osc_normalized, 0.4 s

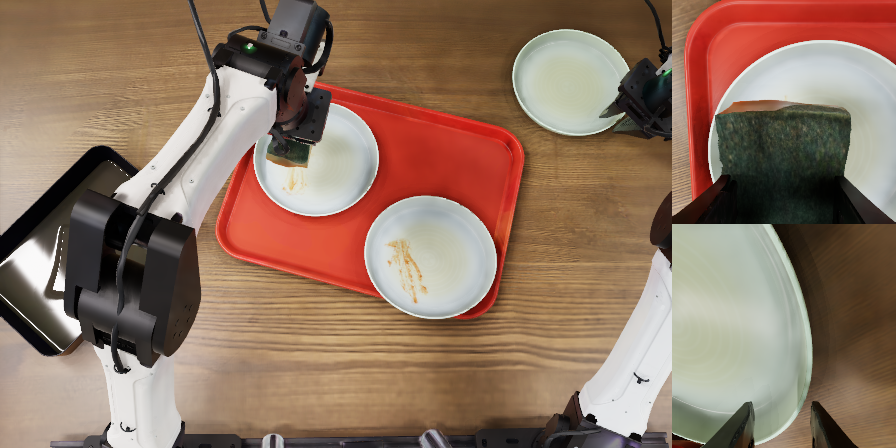R 467 -387 37, 13 29 -95, -63 -71 -31, 27. L 436 76 107, 28 -8 -96, -27 -96 0, 43. Camera 29 31 901, 31 -1 -95, -2 -100 0

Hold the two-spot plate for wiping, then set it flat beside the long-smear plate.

[-0.150, 0.669, 0.018, -0.009, -0.008, 0.234, 0.40, 0.000, 0.000, 0.000, 0.000, 0.000, 0.000, 0.30]
